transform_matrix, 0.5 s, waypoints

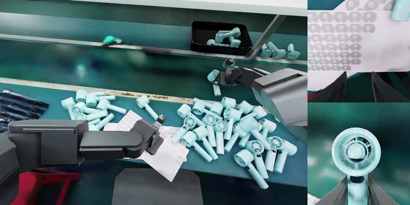R 702 -326 43, 41 28 -87, 6 -96 -28, 31. L 349 47 81, -1 -2 -100, -58 -82 2, 43. Base. Camera 217 26 657, 50 0 -87, 0 -100 0
right matrix: 0.910 0.056 0.411 0.702 -0.068 -0.958 0.280 -0.326 0.410 -0.283 -0.867 0.043; gripper: 0.031
left matrix: 0.818 -0.576 -0.013 0.349 -0.576 -0.817 -0.017 0.047 0.000 0.021 -1.000 0.081; gripper: 0.043
base: 0.000 0.000 0.000

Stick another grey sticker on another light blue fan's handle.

right matrix: 0.910 0.060 0.411 0.702 -0.065 -0.956 0.284 -0.326 0.410 -0.286 -0.866 0.043; gripper: 0.000
left matrix: 0.828 -0.560 -0.018 0.354 -0.561 -0.828 -0.008 0.053 -0.011 0.017 -1.000 0.063; gripper: 0.042
